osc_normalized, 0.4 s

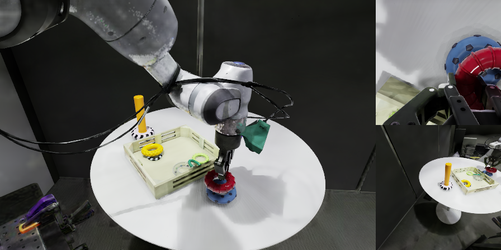R 634 -184 66, 1 2 -100, -94 -33 -1, 29. Camera 187 -489 531, 60 64 -48, 72 -69 0

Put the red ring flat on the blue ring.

[-0.005, -0.002, 0.005, 0.000, 0.000, 0.000, 0.99]
